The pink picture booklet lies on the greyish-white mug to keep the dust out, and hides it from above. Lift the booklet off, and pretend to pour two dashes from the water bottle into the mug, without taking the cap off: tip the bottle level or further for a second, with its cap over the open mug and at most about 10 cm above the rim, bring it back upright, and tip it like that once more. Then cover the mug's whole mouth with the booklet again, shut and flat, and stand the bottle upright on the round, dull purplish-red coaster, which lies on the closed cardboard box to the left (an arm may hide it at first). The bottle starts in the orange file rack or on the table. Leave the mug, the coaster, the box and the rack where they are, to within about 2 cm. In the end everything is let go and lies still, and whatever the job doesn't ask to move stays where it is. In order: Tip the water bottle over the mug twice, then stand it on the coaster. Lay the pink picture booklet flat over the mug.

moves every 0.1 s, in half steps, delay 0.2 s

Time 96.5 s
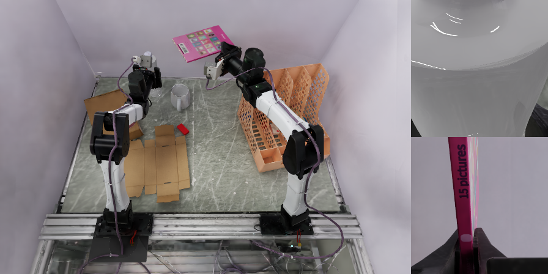C559 R519642437436499577500400498006 L448689449512502599599500488058

R497530508 L498504499
R497530508
R497530508
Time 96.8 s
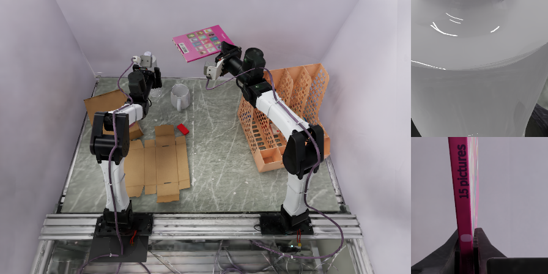C559 R519642437436499577500400498006 L448689449512502599599500488058

R497528508
R496526505
R497520503
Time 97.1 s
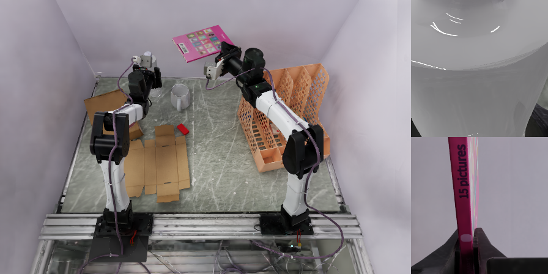C559 R519642437436499577500400498006 L448689449512502599599500488058

R500510500
hold
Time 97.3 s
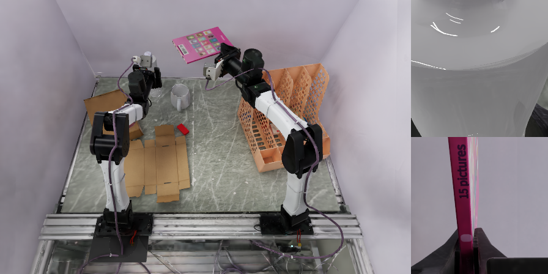C559 R519644438436500577499400500006 L448689449512502599599500488058

hold
hold
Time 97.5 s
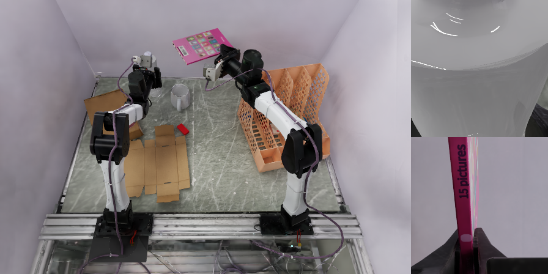C559 R519645438436501577499400500006 L448689449512502599599500488058

hold
L512502496501498511490
L523504495501498522490
L528504492503498528490
L530504493502500526490
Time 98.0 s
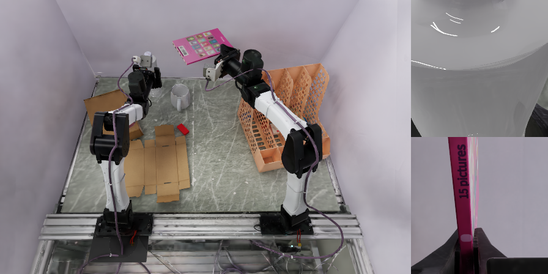C559 R519645438436501577499400500006 L448689449511502599599501489058

L517504493506500557490
L501504496512498590490
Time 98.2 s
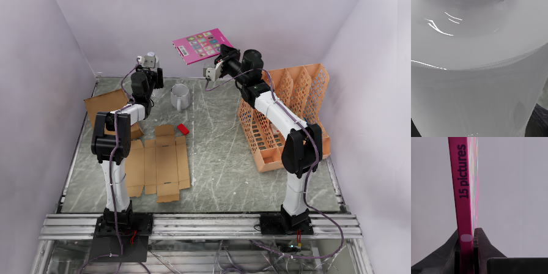C559 R519645438436501577499400500006 L450689449511502599599507488058

L493504496516496628490
L495506496519498652490
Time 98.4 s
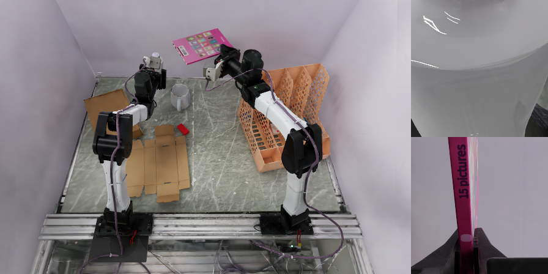C559 R519646438436501577499400500006 L452689449512501599598518488058

L497508495520498667490
L497512495521498676490
